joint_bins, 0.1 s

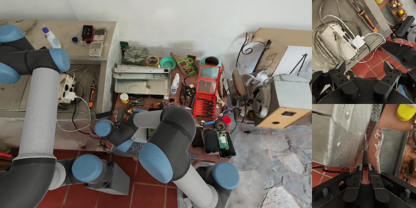R joints -121 -54 106 -162 -107 39, 286 295 25, 42 13 -90, 30 -95 0, 10. L joints -170 -107 101 -83 -90 52, 332 504 378, -1 0 -100, -67 -74 1, 85. Camera -135 -11 1067, 49 3 -87, 5 -100 0

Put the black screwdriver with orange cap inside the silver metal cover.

128 127 128 129 128 128 1 128 128 128 128 128 128 255
